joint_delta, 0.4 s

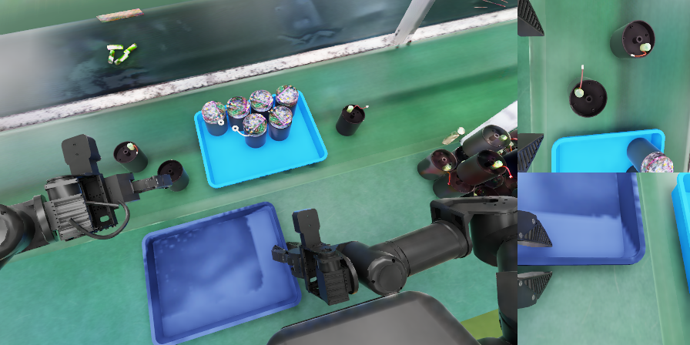R joints -34 -49 88 -142 -99 -7 -80, 235 -40 24, 35 22 -91, 0 -97 -23, 32. L joints 55 104 55 -118 148 38 51, 449 259 178, 34 -13 -93, 0 -99 14, 108. Camera 170 51 792, 37 -11 -92, -27 -96 0

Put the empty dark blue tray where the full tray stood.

R482483483455472503469501 L500500500500500500500501
